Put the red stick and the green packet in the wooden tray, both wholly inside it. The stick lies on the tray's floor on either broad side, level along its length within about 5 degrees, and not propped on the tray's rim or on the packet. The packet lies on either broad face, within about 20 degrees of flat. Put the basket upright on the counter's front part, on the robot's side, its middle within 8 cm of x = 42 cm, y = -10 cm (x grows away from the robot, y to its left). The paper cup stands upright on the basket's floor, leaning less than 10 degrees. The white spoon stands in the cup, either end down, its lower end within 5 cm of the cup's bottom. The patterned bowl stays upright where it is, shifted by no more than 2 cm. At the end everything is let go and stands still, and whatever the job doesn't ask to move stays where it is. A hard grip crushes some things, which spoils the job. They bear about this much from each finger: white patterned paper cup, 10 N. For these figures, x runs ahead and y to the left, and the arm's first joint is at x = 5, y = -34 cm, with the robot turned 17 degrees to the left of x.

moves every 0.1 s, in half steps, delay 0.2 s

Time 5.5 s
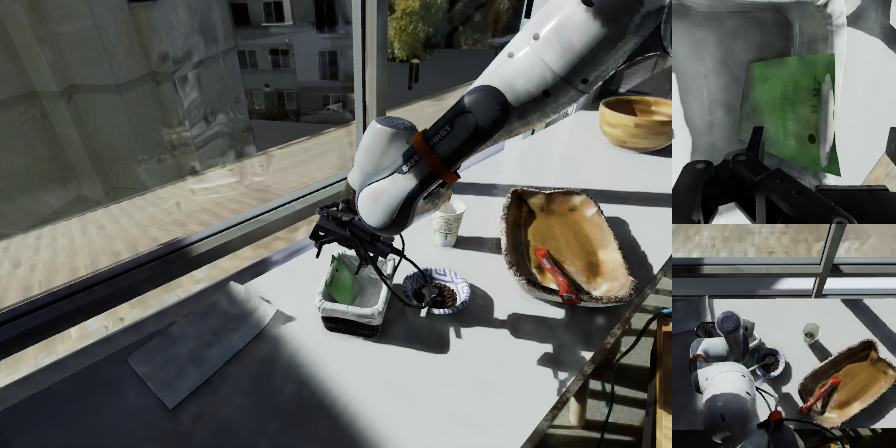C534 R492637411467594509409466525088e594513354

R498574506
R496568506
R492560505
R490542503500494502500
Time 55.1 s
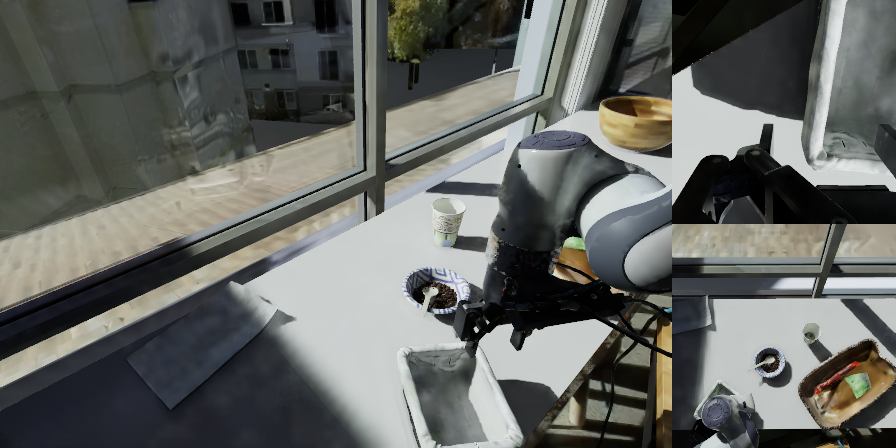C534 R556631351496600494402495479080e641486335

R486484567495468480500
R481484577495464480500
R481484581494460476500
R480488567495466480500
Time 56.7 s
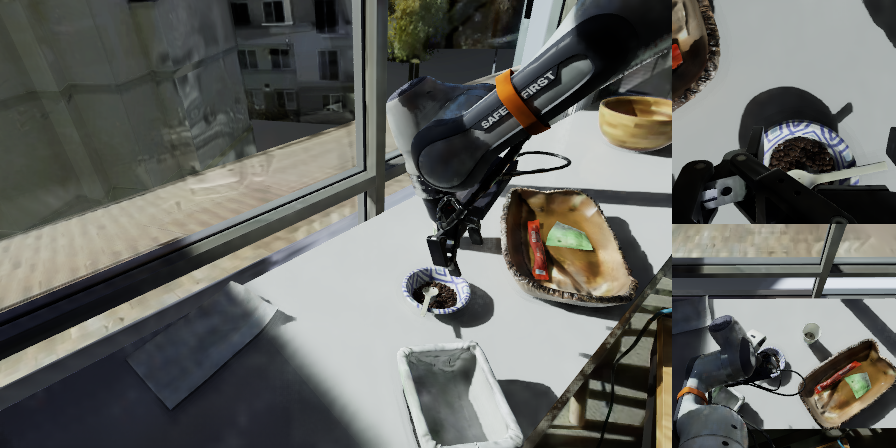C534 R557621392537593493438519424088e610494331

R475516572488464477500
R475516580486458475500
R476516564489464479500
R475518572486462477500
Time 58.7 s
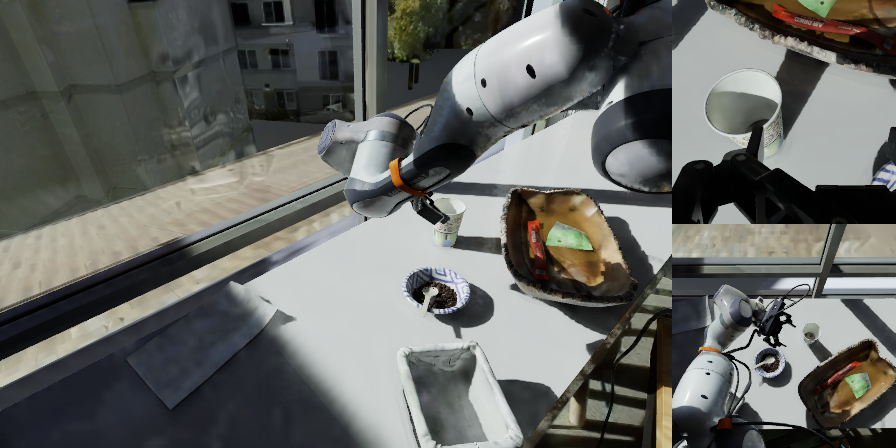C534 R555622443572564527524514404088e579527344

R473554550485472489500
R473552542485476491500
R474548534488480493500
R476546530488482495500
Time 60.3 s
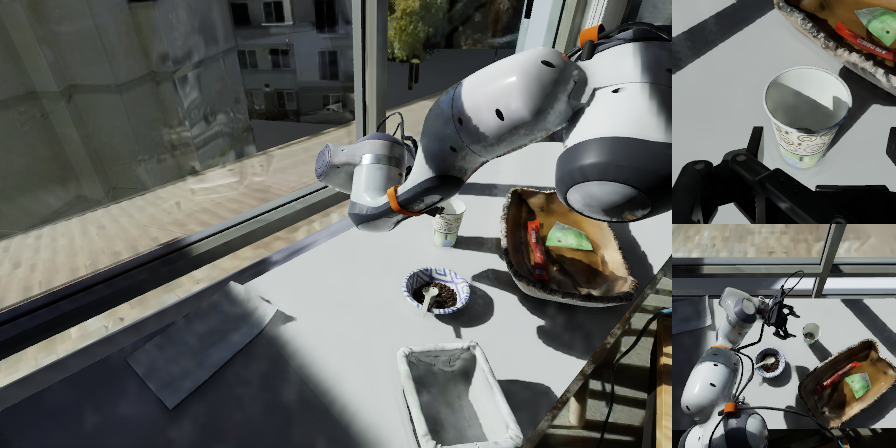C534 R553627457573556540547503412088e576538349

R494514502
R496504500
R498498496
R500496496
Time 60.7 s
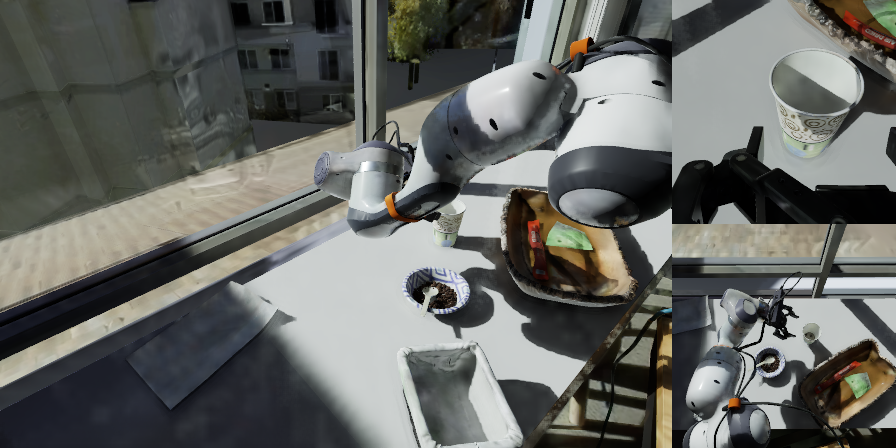C534 R552631458572556541549500413088e575541351

R502498494
R504498494
R504498494
R506504496
R510510497
R518526501
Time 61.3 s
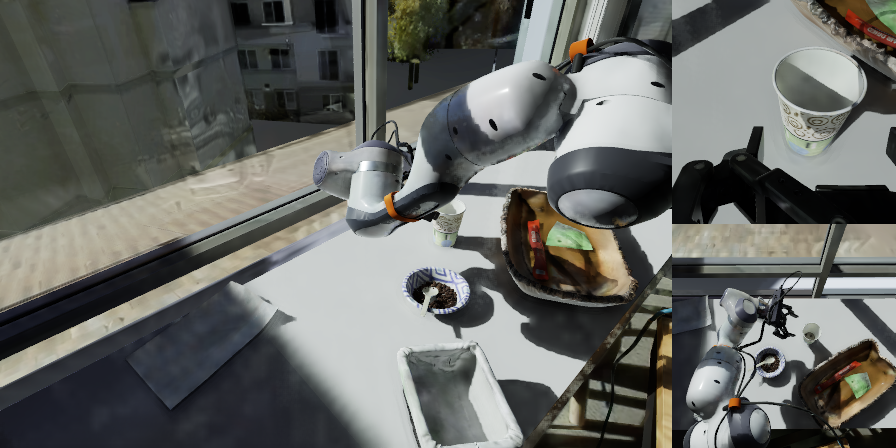C534 R551631459572557541549500413088e575541351

R526540504
R535554512
R541562515
R545558519
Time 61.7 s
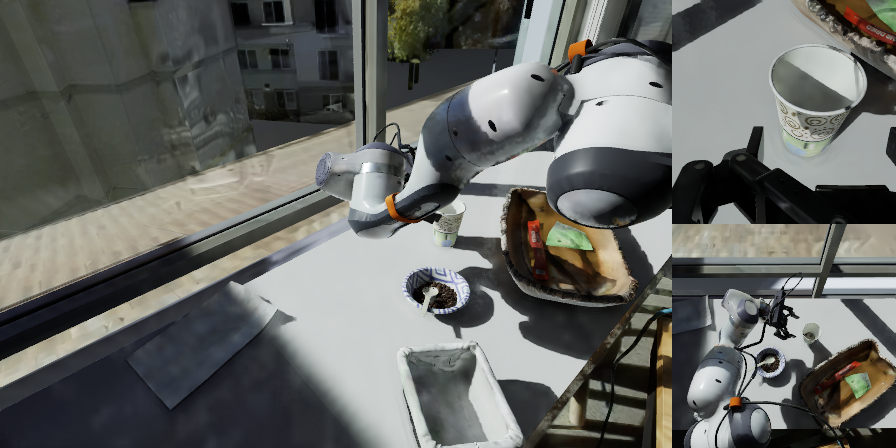C534 R553633459572557540549499413088e575541352

R547550521
R545538521
R545530521
R543524521
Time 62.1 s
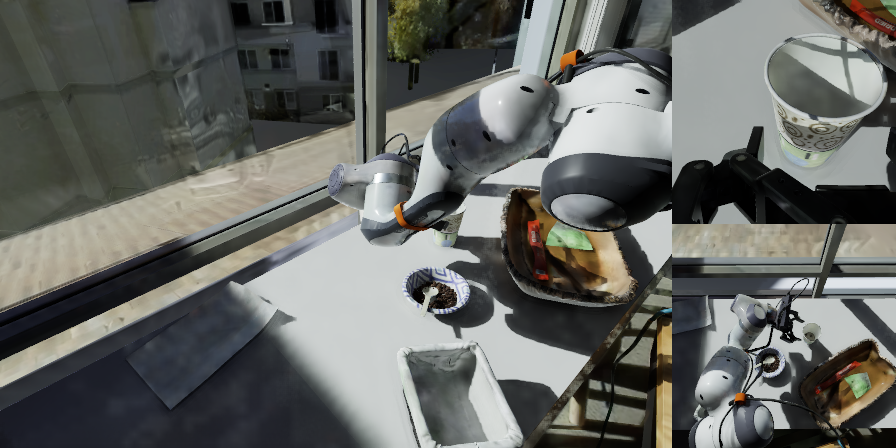C534 R558641461572557539549498413088e575543353

R541520519506500502500
R533514518506500502500
R529510514506500500500
R519502511508500499500
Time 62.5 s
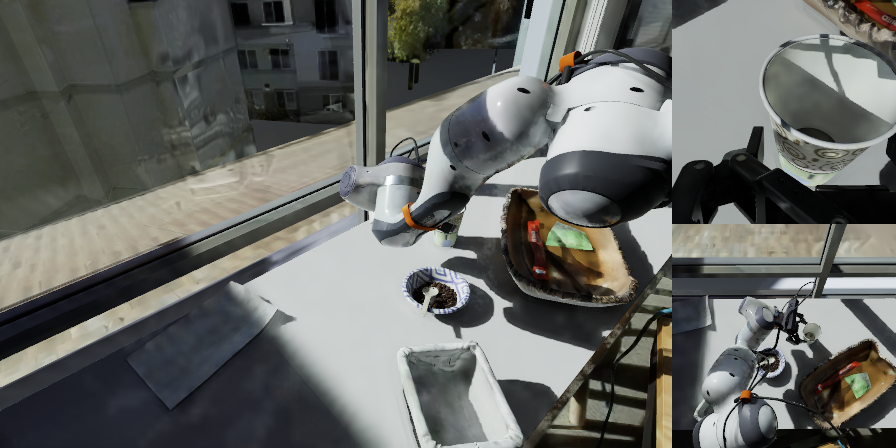C534 R565645465571559538549497413088e576544356

R512500507508500499500
R508498505508498497493
R508496505508498497493
R508496505508498497495
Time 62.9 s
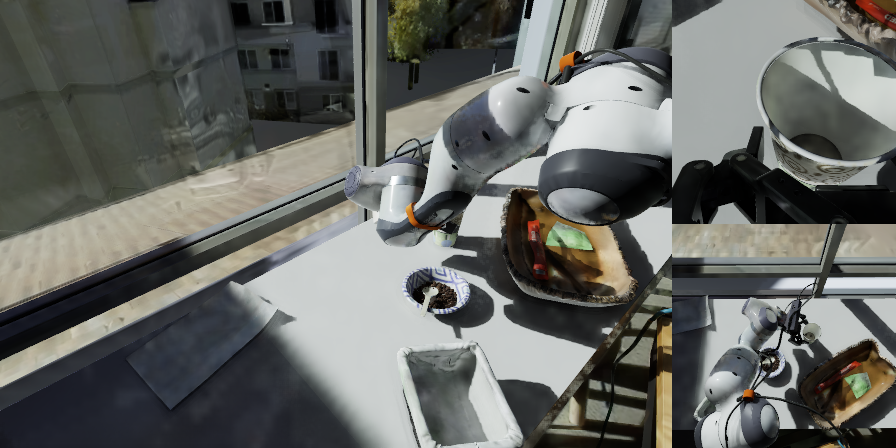C534 R566647466571559538548498412087e577544357

R508496505508498497500
R508496503506500498500
R506496500
R504494498
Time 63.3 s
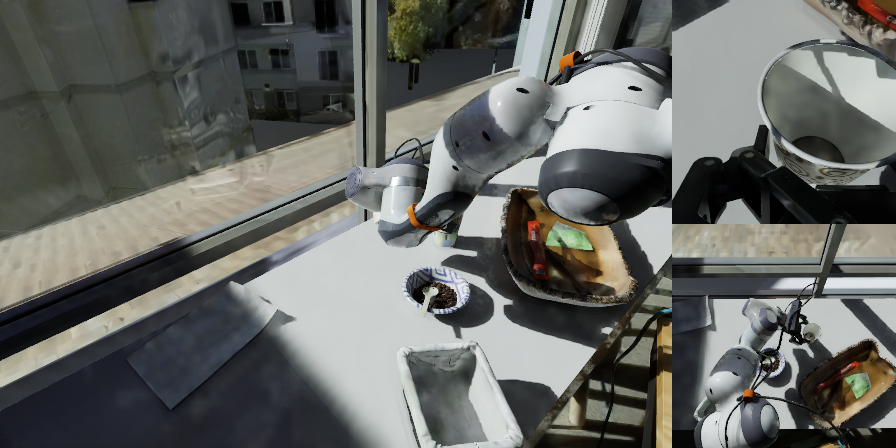C534 R567647466571559539548499412081e577544357

R502490498
R502486496
R502480496
R504472496
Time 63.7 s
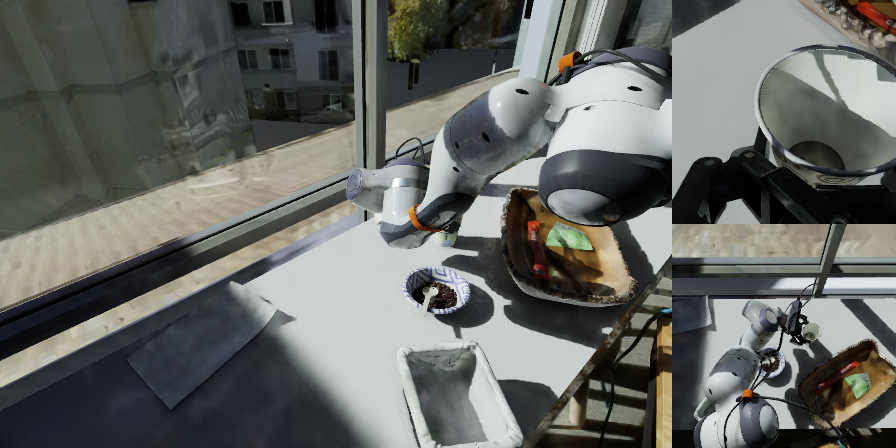C534 R568646466572557540548500412081e577544356

R506466494
R503446492
R503430492
R503402490
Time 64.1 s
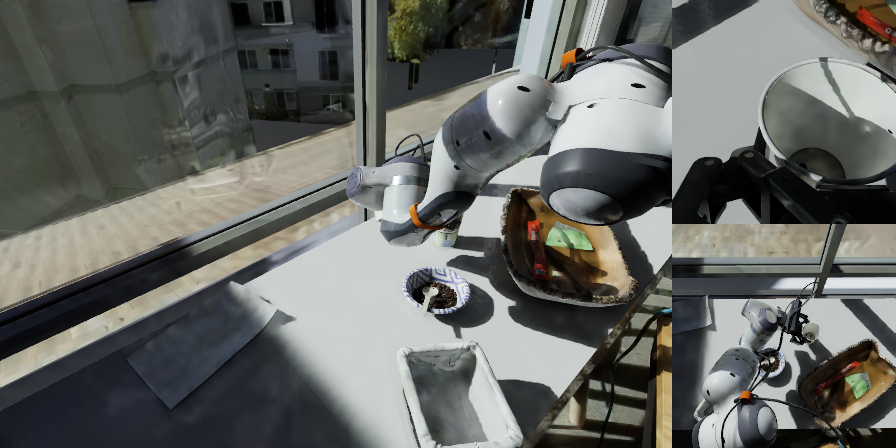C534 R568643467572556541549501413081e577542355

R505380486
R507370482492502499500
R509370479492502499500
R509398477490502499500
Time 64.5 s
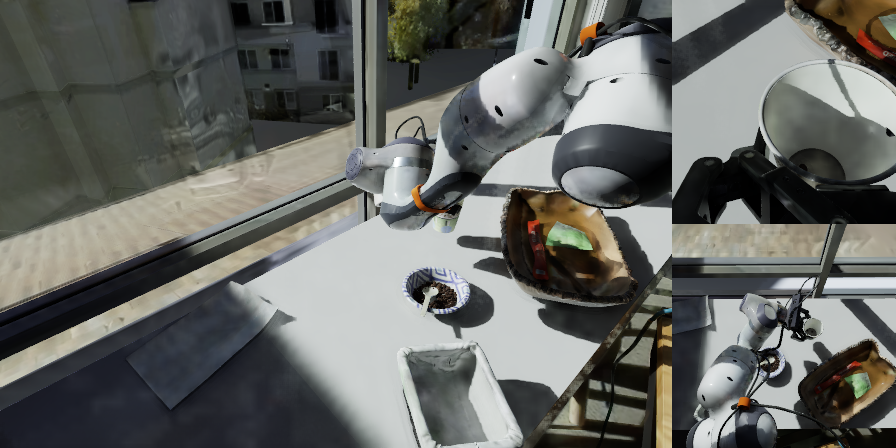C534 R567630468571556543549504413081e579535353

R511424479490502499500
R513456479490502497500
R513478483492500497500
R511490483492500495500
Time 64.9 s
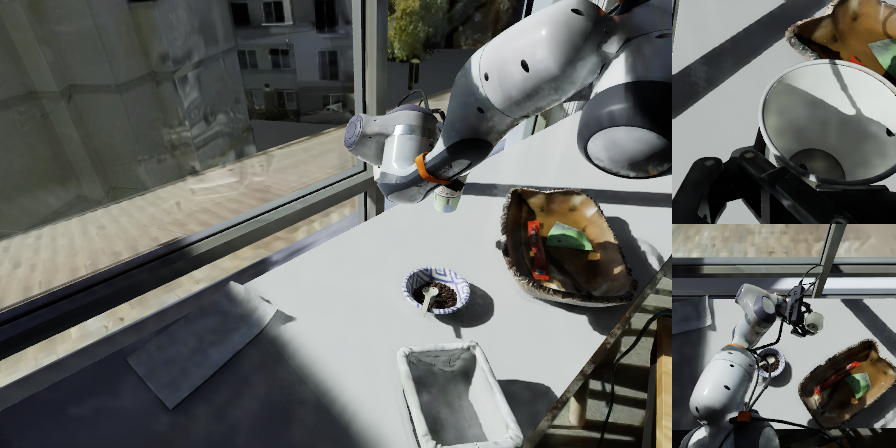C534 R567616468570557542549504413081e582527351

R509492485494500494500
R505490488494500496500
R503490490494500496500
R503488490494502496500
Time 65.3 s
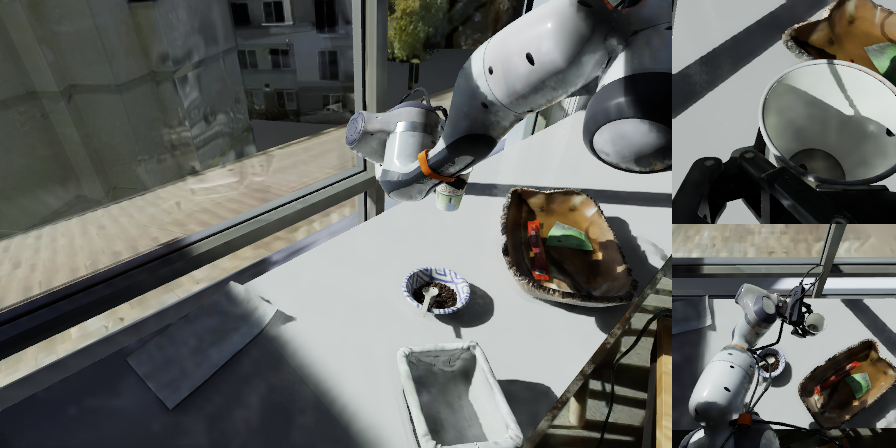C534 R568615467571557542549503413081e583525350

R503490492
R500494496
hold
R496502500
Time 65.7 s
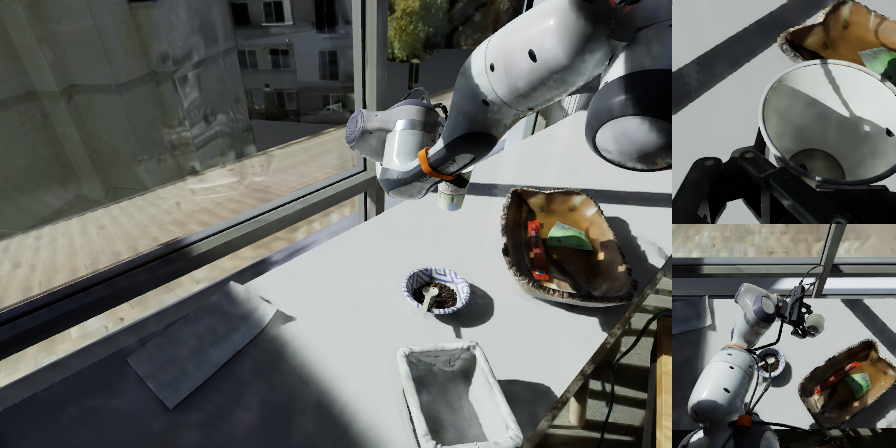C534 R569614466572557540549500413081e583525350

R496504500
R496504500
R496504500
R496504500
R496504502
R498504502
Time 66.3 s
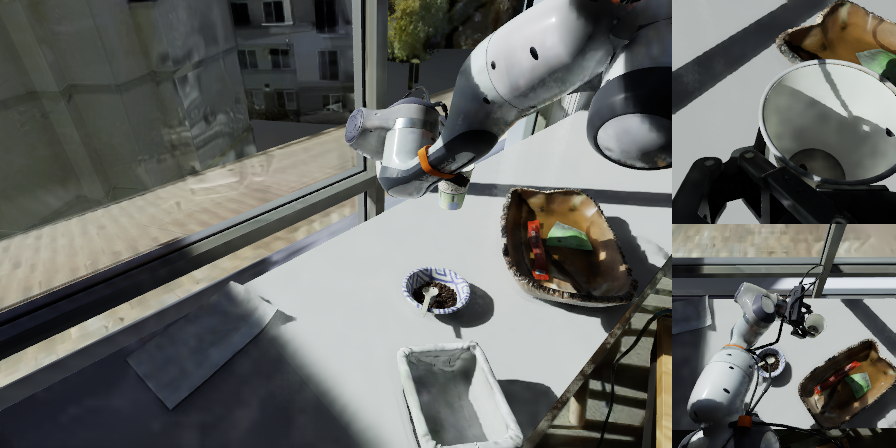C534 R569613466572557540549500413081e583524350

R500506502
R500506502
R500506504
R500504504
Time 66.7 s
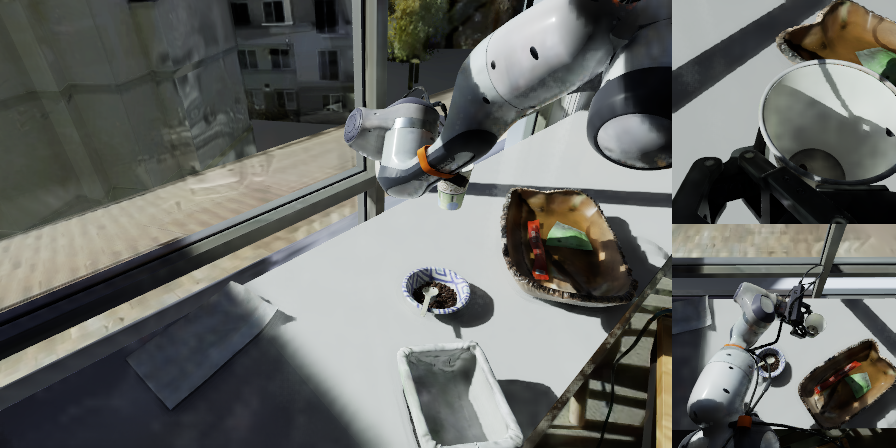C534 R568613465572557540549500413081e583524350

R500502504
hold
hold
hold
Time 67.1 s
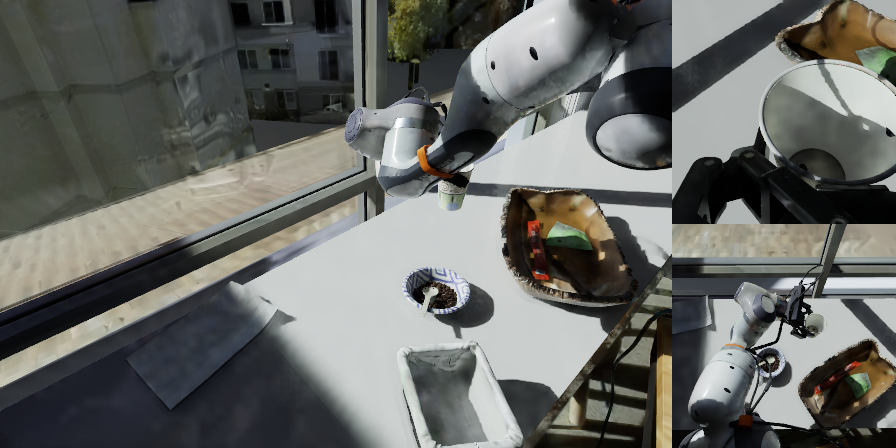C534 R568613466572557539548500412081e583524350

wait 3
R497500486
R494500474
R489500447
R485496419
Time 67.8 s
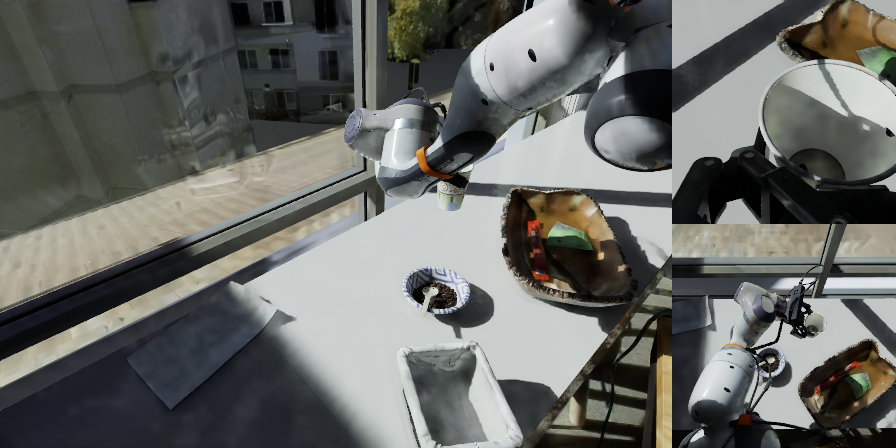C534 R568614466572557540548500412081e583525350

R489494417
R490494402
R493492396
R497492390
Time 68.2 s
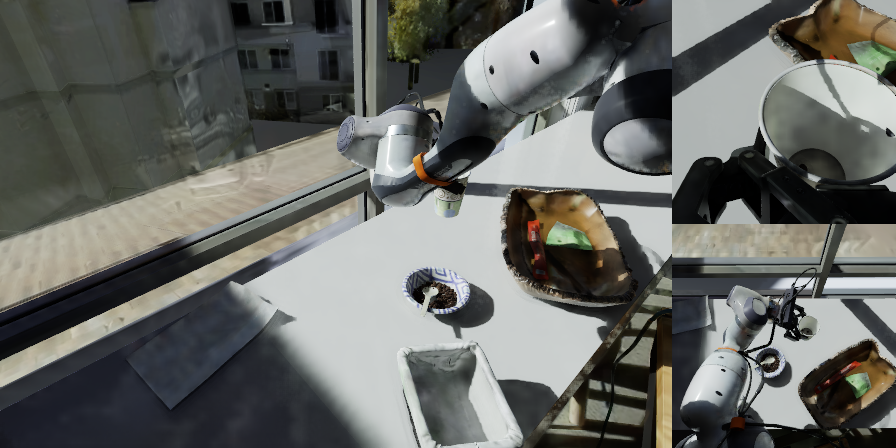C534 R564614458572556540549499413081e582524347

R502492408
R502492406
R502492404
R501492394
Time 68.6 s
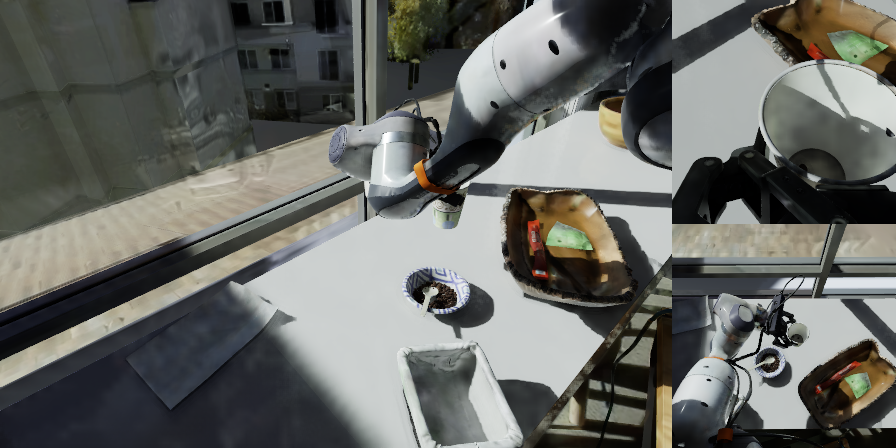C534 R561614446573556540549499413081e583520340

R502492410
R502492408
R502492406
R501494398
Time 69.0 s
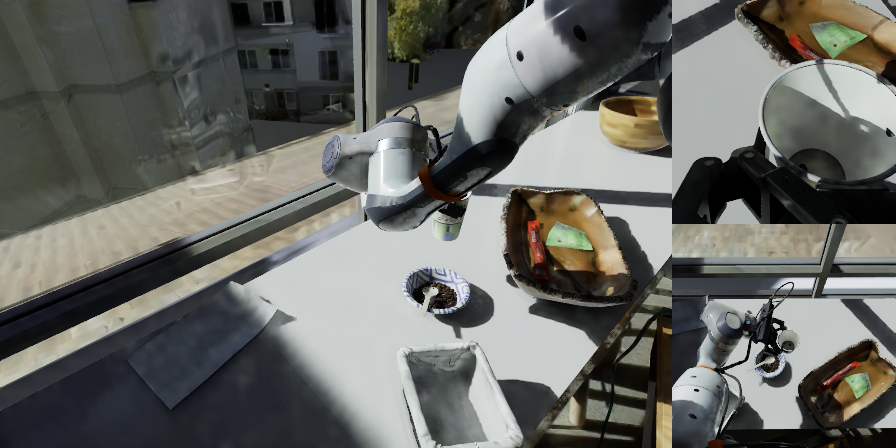C534 R559614435573556539549499413081e584516336

R504494412
R504494408
R504496404
R501496396
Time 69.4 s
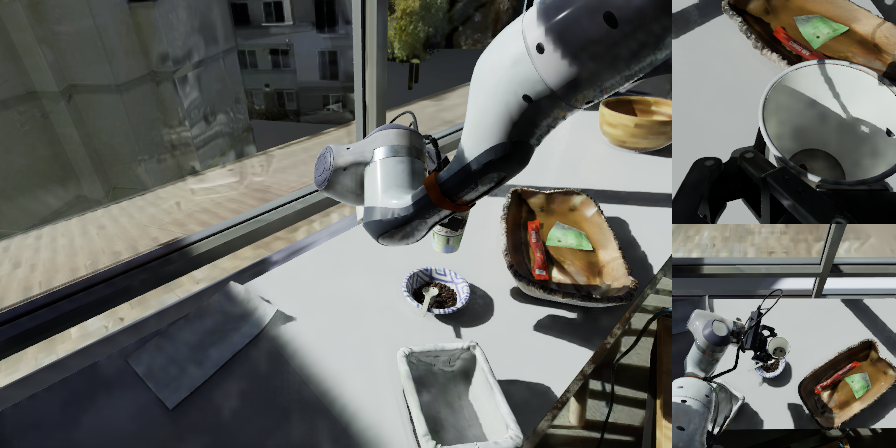C534 R556614422573556540549499413081e586513331

R505496414
R504494412
R506496407
R504496400
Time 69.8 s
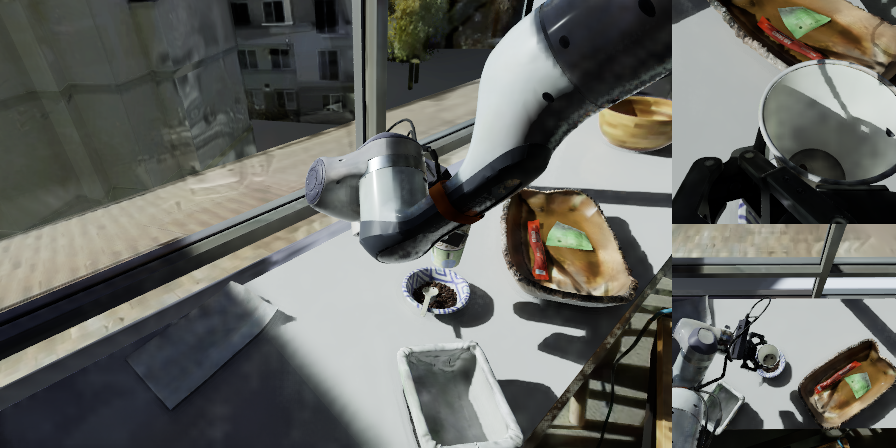C534 R553614410572556540549499413081e587511326

R507496415
R505494414
R504494410
R504494402
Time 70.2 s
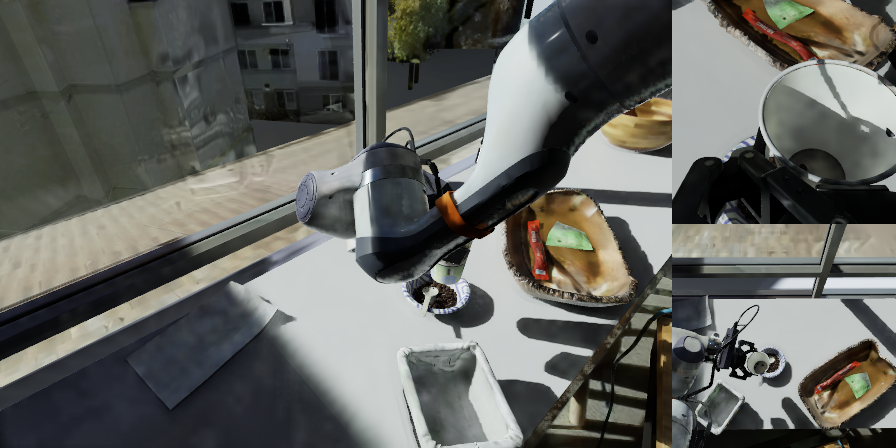C534 R550614397572557540549498413081e589509323

R507496419
R505496418
R505496414
R504494406504502502500
